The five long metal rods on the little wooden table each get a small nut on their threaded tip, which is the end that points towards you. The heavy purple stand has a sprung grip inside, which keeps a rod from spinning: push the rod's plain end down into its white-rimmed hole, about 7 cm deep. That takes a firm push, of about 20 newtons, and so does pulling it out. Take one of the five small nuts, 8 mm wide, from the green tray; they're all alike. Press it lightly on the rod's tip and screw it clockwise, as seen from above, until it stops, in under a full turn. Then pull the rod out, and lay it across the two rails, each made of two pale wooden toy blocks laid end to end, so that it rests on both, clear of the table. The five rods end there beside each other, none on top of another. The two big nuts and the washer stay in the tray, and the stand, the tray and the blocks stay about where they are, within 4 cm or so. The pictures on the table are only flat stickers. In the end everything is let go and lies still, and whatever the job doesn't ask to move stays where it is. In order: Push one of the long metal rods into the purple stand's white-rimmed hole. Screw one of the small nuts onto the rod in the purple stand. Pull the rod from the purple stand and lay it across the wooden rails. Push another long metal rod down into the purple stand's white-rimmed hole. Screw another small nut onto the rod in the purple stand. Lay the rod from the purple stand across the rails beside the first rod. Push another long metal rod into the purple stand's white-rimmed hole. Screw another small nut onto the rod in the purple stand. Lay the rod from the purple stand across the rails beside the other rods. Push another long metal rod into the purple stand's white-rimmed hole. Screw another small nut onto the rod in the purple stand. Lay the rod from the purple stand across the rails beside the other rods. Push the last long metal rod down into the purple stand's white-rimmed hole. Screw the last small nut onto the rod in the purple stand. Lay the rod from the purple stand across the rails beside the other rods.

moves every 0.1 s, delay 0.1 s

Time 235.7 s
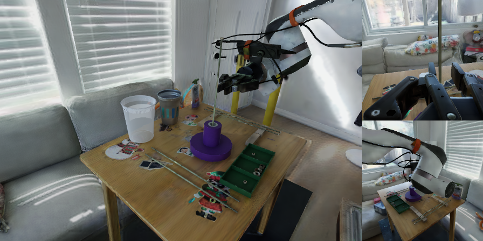C529 R530557396427510432432508573028e621502342

R492504494501495507500
R493501495501496506500
R493499495501496505500
R493499494501496505500
R492500493501496505500
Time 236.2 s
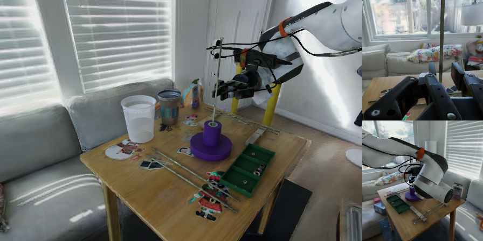C529 R527560393429502430430504571028e614506344

R492501492501496505500
R493501494501497504500
R495500496502497503500
R497499498502498502500
R498498499502498502500
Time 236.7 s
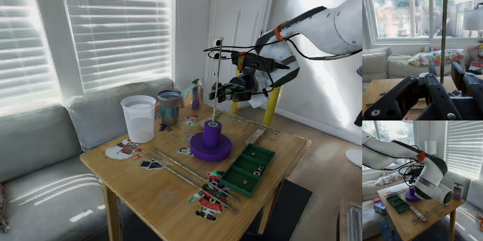C529 R525561392430500429429503570028e612507344

R499497499502498502500
R499497499502498502500
R499498499
R499499499
hold
